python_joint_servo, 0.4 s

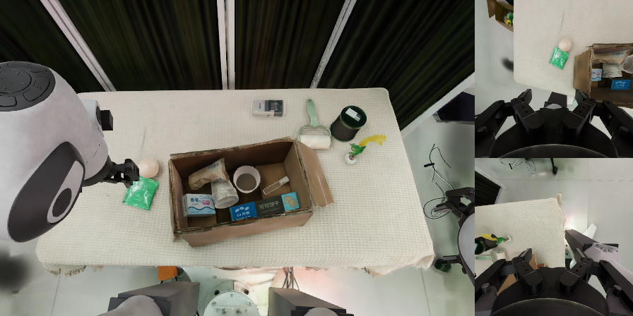R joints -14 -50 -18 -157 -14 108 25, 247 -419 301, -1 0 -100, -100 1 1, 85. L joints -2 -46 -2 -154 9 105 -64, 300 266 323, -4 17 -98, 21 -96 -18, 85. Camera 164 -14 863, 36 2 -93, 6 -100 0
right.servo_j([-0.237, -0.866, -0.306, -2.745, -0.249, 1.888, 0.432])
right.gripper.move(0.085)
left.servo_j([-0.040, -0.796, -0.032, -2.679, 0.158, 1.831, -1.116])
left.gripper.move(0.085)

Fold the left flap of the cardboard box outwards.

finish()
